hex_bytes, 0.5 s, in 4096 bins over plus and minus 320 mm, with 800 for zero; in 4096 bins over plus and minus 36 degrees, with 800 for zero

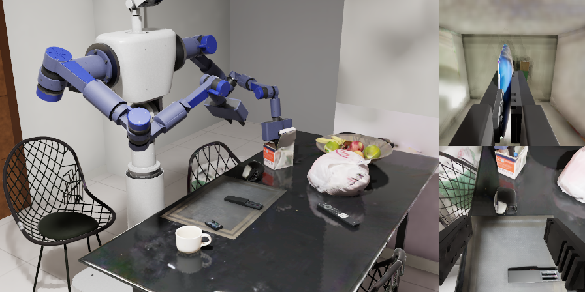R 67 576 1852, 40 70 59, 83 0 -56, 50. L 280 822 2175, 9 98 -18, -86 -1 -50, 4. Camera 891, 0 34 94, 100 0 0

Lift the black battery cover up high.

80080080080080080063C800800800800800800B63
